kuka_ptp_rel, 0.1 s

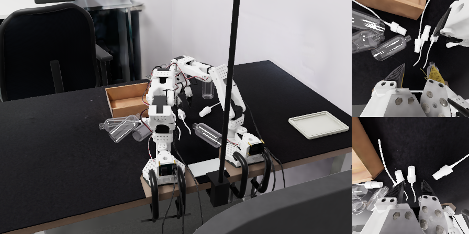R joints -24 36 -33 92 -121, 222 -23 44, -6 0 -100, -18 -98 1, 39. L joints 11 -42 43 77 -56, 137 53 78, 21 -10 -97, 17 -98 13, 59. Camera -698 326 620, 80 -28 -53, -33 -94 0

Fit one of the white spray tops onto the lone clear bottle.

R: PTP_REL {A1 -0.22, A2 1.80, A3 -1.37, A4 0.35, A5 -1.24}
R: GRIP(39.3)
L: GRIP(57.9)
